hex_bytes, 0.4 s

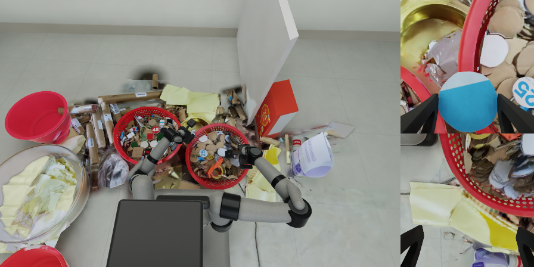R 255 1096 426, 0 100 1, 0 -1 100, 89. L -46 1176 627, 39 82 42, 74 -1 -67, 54. Camera 1504, 1 88 48, 100 -2 0

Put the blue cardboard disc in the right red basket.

8008008008008008000238849B899F7BE7F584D8A2
